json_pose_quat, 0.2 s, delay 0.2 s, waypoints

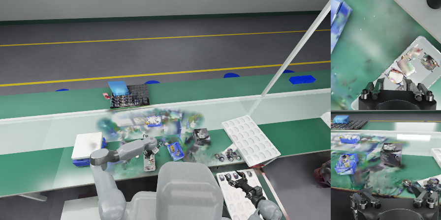R 302 -446 224, 76 32 -57, 37 -93 -2, 89. L 462 143 37, 1 0 -100, -80 60 -1, 43. Camera -41 21 1332, 63 1 -78, 5 -100 2
{"right": {"position": [0.302, -0.446, 0.224], "rotation": [0.097, -0.869, -0.164, -0.456], "gripper": 0.089}, "left": {"position": [0.462, 0.143, 0.037], "rotation": [0.005, -0.446, 0.895, -0.003], "gripper": 0.043}}

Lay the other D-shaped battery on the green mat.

{"left": {"position": [0.454, 0.145, 0.023], "rotation": [0.000, -0.446, 0.895, 0.002]}}
